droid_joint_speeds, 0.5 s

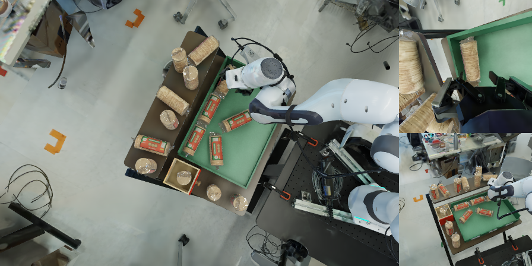R joints -24 44 14 -99 -11 160 -92, 727 -130 90, 31 2 -95, -95 7 -30, 78. Camera 655 237 1225, 6 -11 -99, -85 -52 0

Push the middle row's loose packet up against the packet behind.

[0.39, -0.15, -0.19, -0.13, 0.10, -0.37, 0.85, 0.12]
